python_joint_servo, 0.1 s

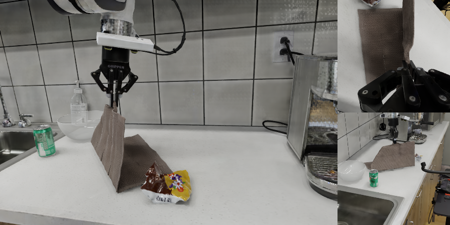R joints 2 8 -10 -114 8 115 -51, 546 -52 197, -11 11 -99, -58 80 16, 9. Camera -25 -343 322, 94 22 -26, 21 -98 -6
arm.servo_j([0.033, 0.142, -0.177, -1.993, 0.138, 2.007, -0.887])
arm.gripper.move(0.009)

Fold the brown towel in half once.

arm.servo_j([-0.021, 0.331, -0.174, -1.765, 0.217, 1.908, -1.004])
arm.gripper.move(0.000)
